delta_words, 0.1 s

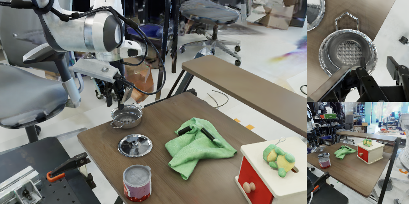R -122 507 773, 0 100 0, -88 1 48, 40. Camera 553, 0 54 84, 100 0 0

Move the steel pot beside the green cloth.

R left 2 down 1 near 3 tipleft 1 close 1
